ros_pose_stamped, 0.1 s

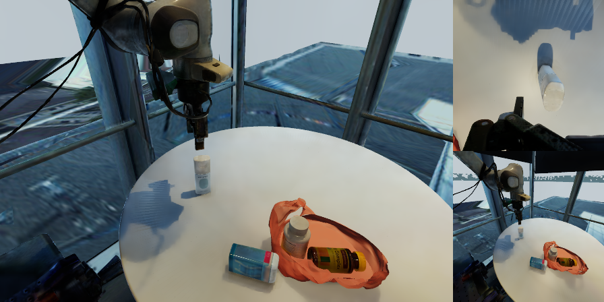R 555 61 173, -2 1 -100, 48 88 0, 88. Camera 160 -393 517, 64 56 -53, 66 -75 1
pose: {position: {x: 0.5548, y: 0.0606, z: 0.1731}, orientation: {x: -0.249, y: -0.969, z: -0.004, w: 0.010}}
gripper: {position: 0.0880}

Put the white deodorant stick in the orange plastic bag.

pose: {position: {x: 0.5663, y: 0.0535, z: 0.1689}, orientation: {x: -0.260, y: -0.966, z: 0.000, w: 0.002}}
